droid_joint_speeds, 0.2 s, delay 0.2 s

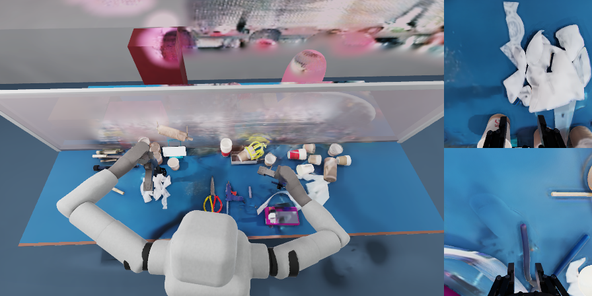R joints 39 63 -53 -100 -26 57 77, 407 -387 46, 12 -21 -97, 88 -43 20, 29. L joints -108 59 124 -90 16 -56 -59, 410 336 126, -2 0 -100, -9 100 0, 44. Camera 5 -42 1180, 49 2 -87, 4 -100 0

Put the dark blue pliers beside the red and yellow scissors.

[0.51, -0.14, -0.65, 0.28, 0.39, -0.19, -0.02, 0.60, 0.00, 0.00, 0.00, 0.02, 0.01, -0.02, 0.01, 0.38]
